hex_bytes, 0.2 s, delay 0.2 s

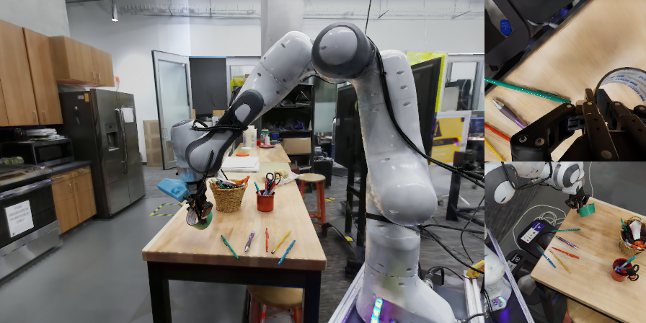R -143 357 779, 9 98 17, -68 -6 73, 8. Camera 440, 0 19 98, 100 1 0

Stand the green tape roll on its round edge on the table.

8457F47FC7E264D7A7FF4
